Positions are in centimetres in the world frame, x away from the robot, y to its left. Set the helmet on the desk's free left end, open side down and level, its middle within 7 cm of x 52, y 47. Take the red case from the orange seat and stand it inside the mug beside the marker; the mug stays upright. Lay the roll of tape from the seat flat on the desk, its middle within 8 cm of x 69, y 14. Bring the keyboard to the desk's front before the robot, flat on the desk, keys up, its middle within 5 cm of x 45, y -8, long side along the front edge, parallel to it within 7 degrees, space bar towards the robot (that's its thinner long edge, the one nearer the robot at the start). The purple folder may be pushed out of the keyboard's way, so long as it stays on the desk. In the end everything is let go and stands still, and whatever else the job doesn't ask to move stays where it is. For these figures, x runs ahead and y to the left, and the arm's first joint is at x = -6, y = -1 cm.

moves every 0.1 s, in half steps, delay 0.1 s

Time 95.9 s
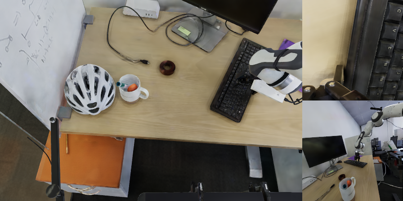C563 R601738389472595512410470532087e600597296

R415490455496516501500
R415490453494518500500
R413490453494518500500
R413490453494518500500
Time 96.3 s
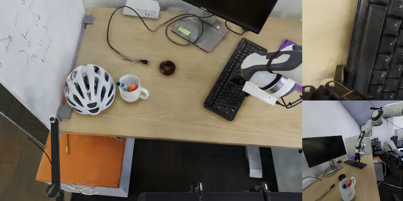C563 R594738387473595513412470536087e599595296

R500500500500500500500
R500500500
R495500496
R495500496
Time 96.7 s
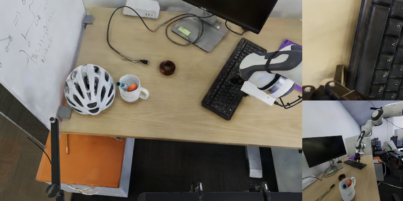C563 R593738387473595513412470536087e598594296

R495498496
R495494496496502499500
R495492496
R495488496494504498500
R495488496494504498500
R495488496494504498500
R495488496494504498500
R494488498494504498500
R496488499494502498500
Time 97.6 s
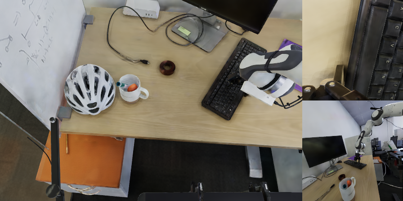C563 R593738387472595513412469536087e598594296

R501488498
R501488498
R502488499
R502490499
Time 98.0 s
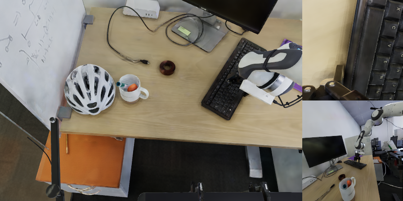C563 R592737387473596511412471538087e597594297

R503494497
R501498496
R500502494
R500504492
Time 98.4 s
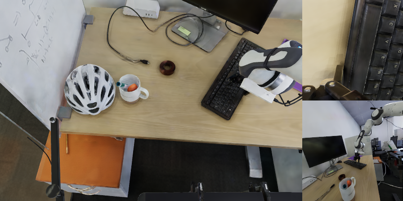C563 R593736387473596511412471538087e596593297

R500504494
R500502494
R499502496
hold
hold
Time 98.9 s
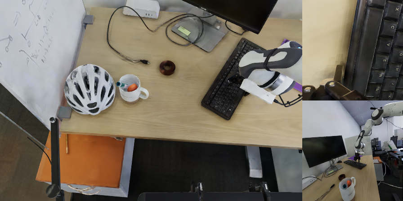C563 R593736387473596510412471538087e596593297

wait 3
R494498498502502499500
R485498496502504499500
R477498494
R471498494502508501500
R466496495502508501500
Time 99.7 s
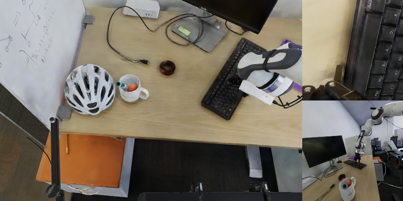C563 R591737385473596511412471539087e596592297

R464496496502508501500
R458496494500508500500
R454496493499508502500
R452498493501510502500
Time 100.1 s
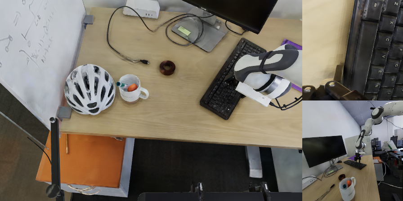C563 R588736384474596511413472541087e595591297

R454498493501510502500
R452498495501510502500
R450498494501510502500
R447498496501510502500
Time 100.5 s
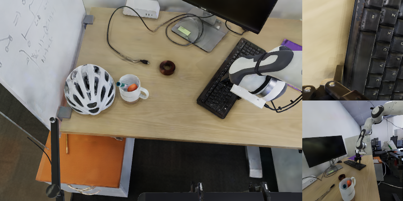C563 R585736383475596512414472543087e594589297

R445498495501512502500
R445498497501512502500
R445498497501512502500
R445500497501510502500
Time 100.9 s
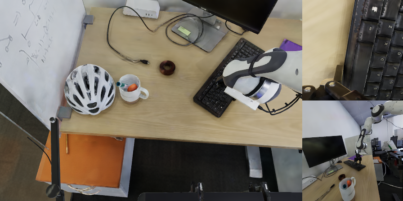C563 R579736381476596513416472546087e591587298

R447498498501510502500
R445498497501512502500
R444498499501512502500
R442498500499512502500
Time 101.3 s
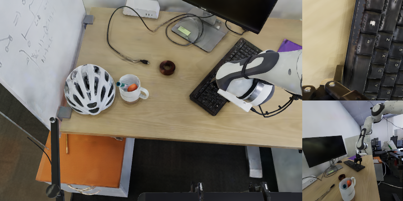C563 R574736380476596514417472549087e588587298

R442498500499512502500
R442498500501512502500
R444500501502514501500
R444500501502514501500
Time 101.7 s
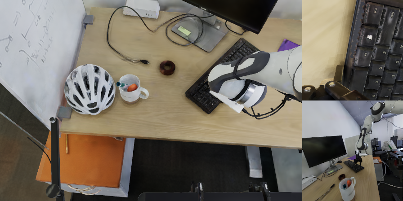C563 R566736379476596515420472553087e584586300

R441500502502514501500
R439498504500514500500
R439500504499514502500
R440500506500512500500
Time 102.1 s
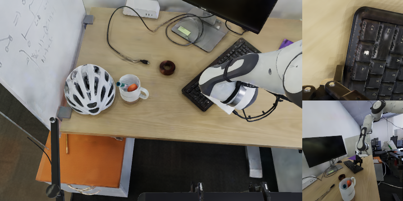C563 R559736379477596516423472557087e580585301

R440500506502512501500
R442500507502514501500
R442500509502514501500
R442500509500514500500
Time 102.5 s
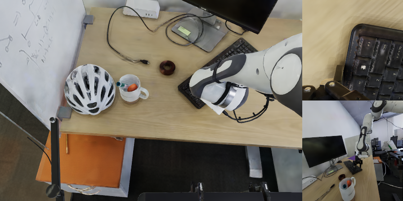C563 R552736379477596517425472560087e575585302

R443500509500514500500
R452474509503508497500
R460450508506504493500
R492426527511494482500
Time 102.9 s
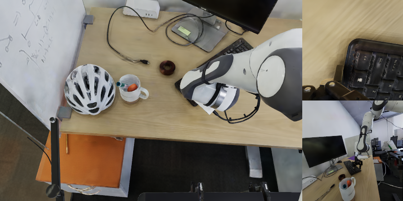C563 R545735379479596518427472563087e568584302

R521410545514486473500
R543426562514484471500
R551452570512482472500
R553478571509482474500
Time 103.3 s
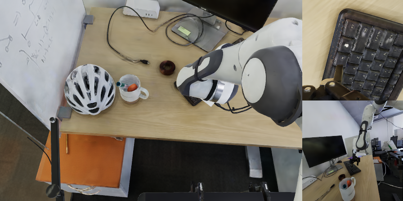C563 R548724387490596525420477556087e559577300

R540500559505484481500
R539508567505484481500
R539514577505482481500
R543518591508480477500
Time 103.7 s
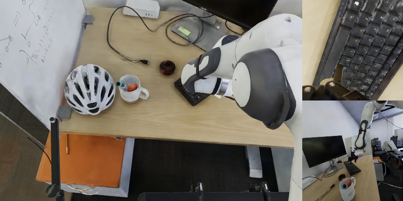C563 R556719394499596529415484550087e556576299

R532522579505482481500
R531524581506480479500
R535524584506478477500
R540522594509474475500
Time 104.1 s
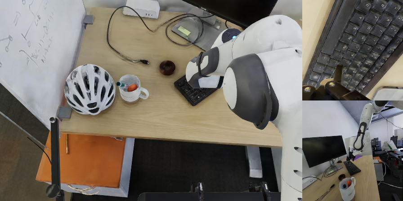C563 R564718403506594534411490544087e554581301

R532524579506478479500
R533524582506478479500e487578523
R536524585507478475500
R539522592507476475500
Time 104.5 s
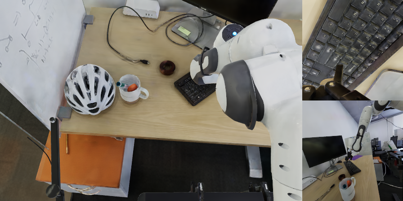C563 R571716413513591539407498536087e553586303

R527524580506478479500
R523528575505480481500
R519528567505480483500
R516528563503482482500
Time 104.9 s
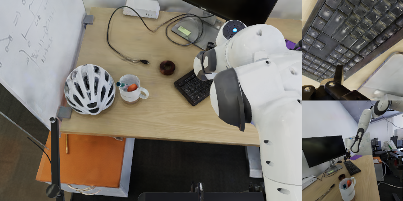C563 R578715422519588544405506530087e552593305

R512528555502484484500
R507528548501484488500
R501528540501486490500
R499528535500486492500
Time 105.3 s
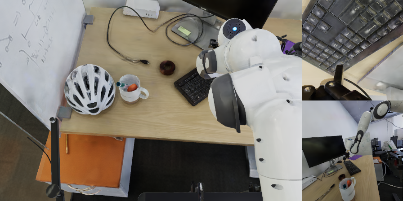C563 R582715428523585547404511526087e552598306

R499528533500488492500
R502528532500488492500
R502528532498488491500
R499530527498490493500
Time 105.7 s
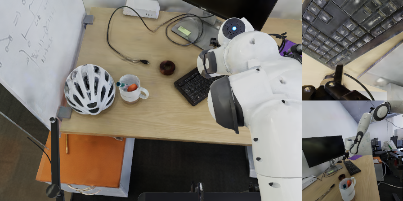C563 R584715431524584549404513524087e553601306

R496530522497490495500
R493530517497492495500
R492530514497492497500
R490530512497492497500
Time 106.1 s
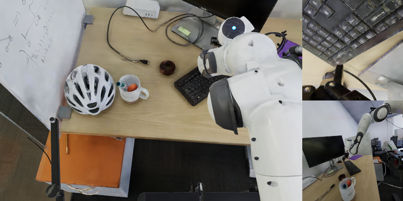C563 R584714433525583549404515523087e553603307

R489530511497492497500
R490524514499492498500
R491512516
R493500517
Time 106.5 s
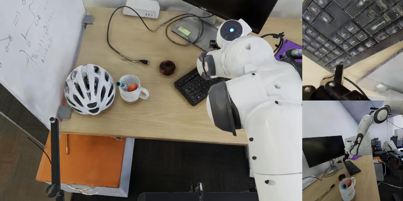C563 R584719432525584548404517521087e553606307

R494490513
R496490507
R496492501
R497496497
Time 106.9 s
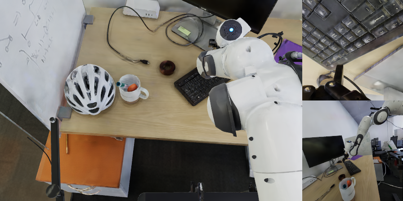C563 R584719435525583549403517519087e554608307

R497500495
R498500493
R500498494
R502498494
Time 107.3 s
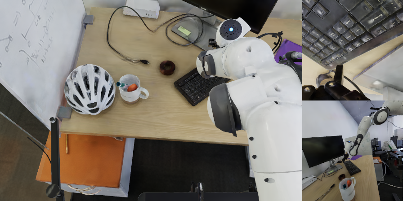C563 R583719435524583549403517519087e554608307

R502498494
R502498494
R500498494
R500498494
R500498494
R519512514504502495500
R536524535506504487500
R545532546509504484500
R539560554511504484500
R522586554512502487500
R502578546510500493500
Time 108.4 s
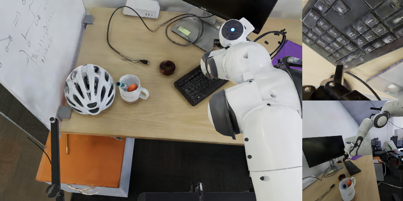C563 R591720436530582548405522521087e555613307

R492570535512498495500
R487558523511498499500
R493540502504504501500
R500500500500500500500
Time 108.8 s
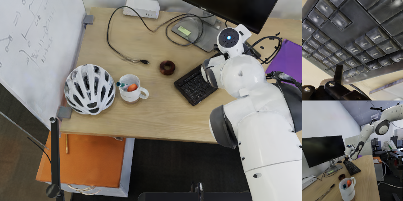C563 R594730439533580549406525522087e559627306

R500500500
hold
hold
R492502500
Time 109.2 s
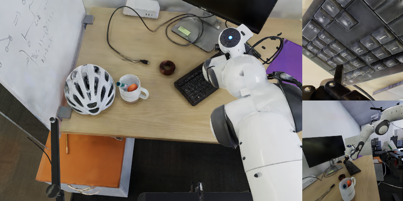C563 R596730439534580549406525523087e559627306

R487502501
R487502501
R489500501
R491500502
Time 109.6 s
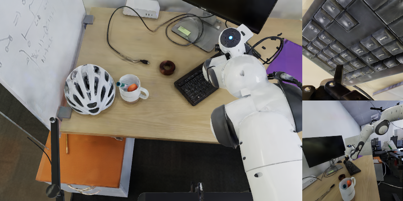C563 R596730438533581549406525523087e559627306

R494500500
hold
hold
hold
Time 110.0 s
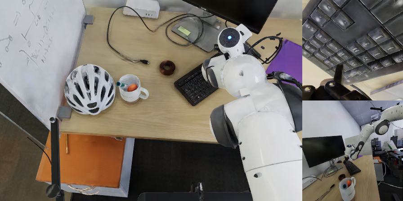C563 R594730439533581549406525522087e559627306

hold
R495496505
R487490511
R479492517504500499500
R476492520506500500500
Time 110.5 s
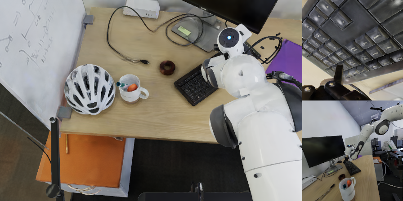C563 R594730439533580549406525522087e559627306

R483494518506502500500
R488502520508502500500
R493506519508502500500
R497514518508502500500
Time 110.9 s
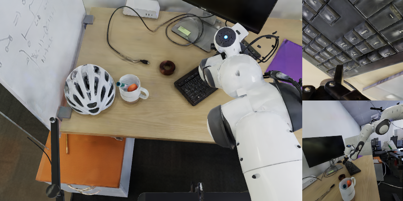C563 R590729440532580550405525521087e557627306

R497520518508502500500
R499522518508502500500
R500524516508502500500
R500526516506502502500
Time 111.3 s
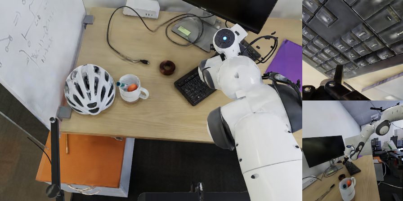C563 R590730440533580551406525521087e557628306

R501522517506502502500
R501516517506504502500
R502512515506504502500
R501508513504504501500
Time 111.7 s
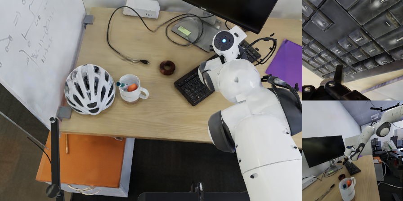C563 R590732440532579552405525521087e559632305

R501508513
R501508511
R496502515
R489496518506500502500
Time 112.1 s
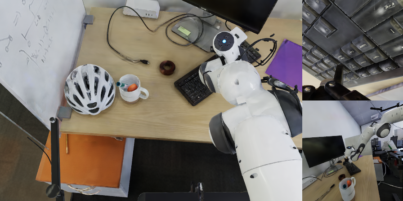C563 R591734440533580550406525523087e560634305

R487492517
R487488517
R487486517
R487484515
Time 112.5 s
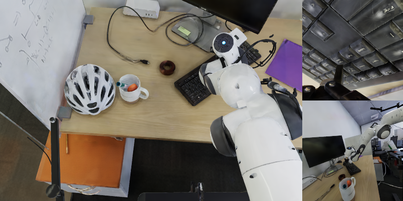C563 R592735440534579551406525523087e561636304

R487482515
R489484511
R492488506
R498494501
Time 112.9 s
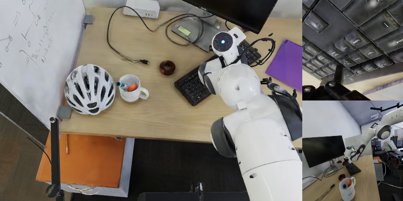C563 R590734442533579552406524523087e561637303

hold
hold
R505500491
R511500484
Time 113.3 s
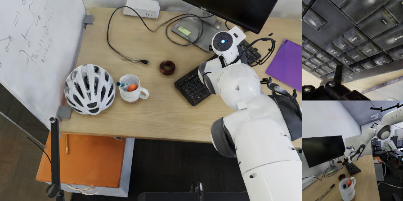C563 R590734442533578553406524523087e561637304

R516502473496502499500
R518500466494504500500
R514496456487508501500
R510494449482512503500
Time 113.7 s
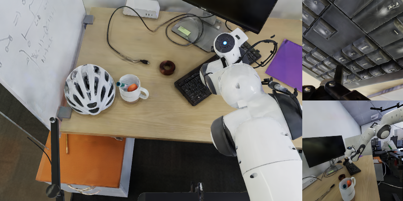C563 R593735440534579551406524524087e561636304

R510496434476514504500
R511500424471518506500
R509502415469518508500
R506504410466518509500
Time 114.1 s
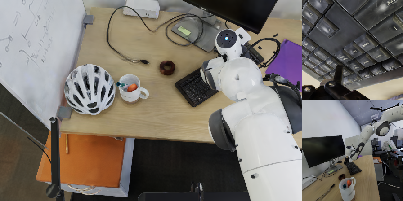C563 R596734435536583543408525529087e558629306

R506506406466518509500
R502506403466518511500
R499508400466516511500e496420507
R497508399465514513500e500424506
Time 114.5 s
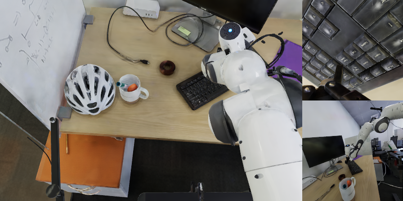C563 R599734427537588529410525536087e557622307

R497510399465514513500
R499508400465512513500
R498500410470508512500
R495492422474506511500
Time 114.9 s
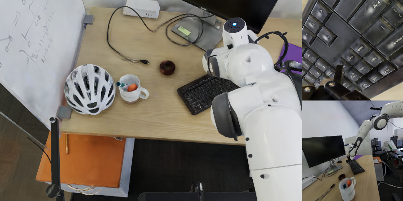C563 R600735417534593515412525541087e558616307

R492462440479502509500
R487432457486500506500
R506420479498494508500
R527418493510490507500
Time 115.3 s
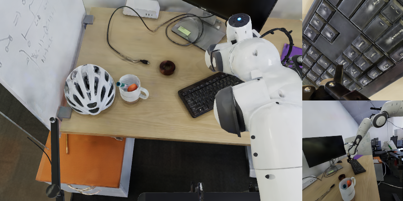C563 R601731413532594508413526542087e559611307

R550444506521488508500
R565472514529486508500
R546494505523486508500
R547502511526486509500
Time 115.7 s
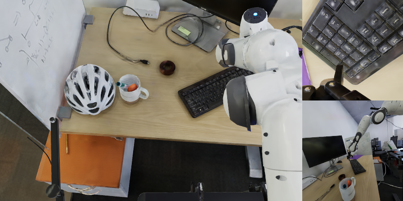C563 R609722417531594517412522542087e562604307

R546502521530484511500
R530498521525486509500
R537498523525486507500
R536500527526488505500
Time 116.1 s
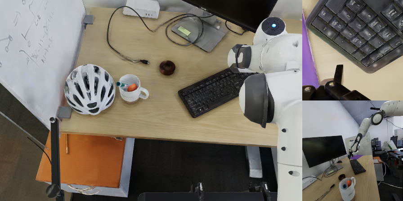C563 R619722420527591531409513540087e570604307

R533504532528486504500
R520506524522488504500
R518506526520490503500
R513502529518490503500
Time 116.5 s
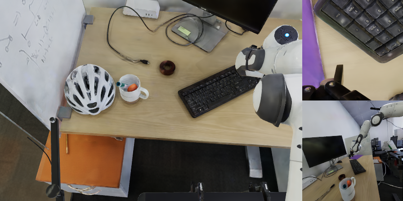C563 R627722422524587542408506538087e578606305

R512500532516490500500
R510500530516490500500
R509502527515490500500
R508502525515490500500
